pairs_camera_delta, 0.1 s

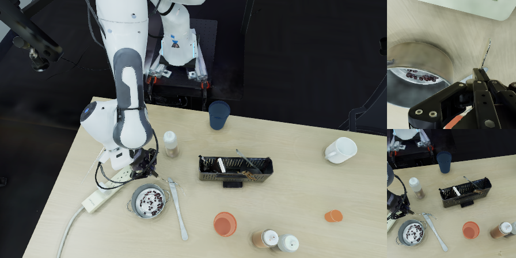R -145 167 861, 42 64 65, 51 -75 41, 2. Camera 893, 0 -46 -89

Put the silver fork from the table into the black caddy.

position x=+3 y=-44 z=-57 rotation rx=+0.8 ry=+0.7 rz=+0.2 grip=-2
